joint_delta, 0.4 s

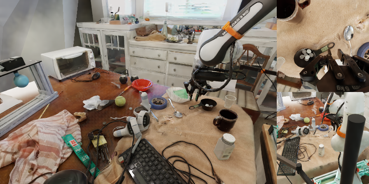R joints -8 8 -11 -139 11 147 37, 460 -151 86, 0 10 -100, 91 40 4, 28. Camera 380 533 506, 46 -72 -52, -85 -53 -1

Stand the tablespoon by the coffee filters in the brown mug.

R548566512556424547523499
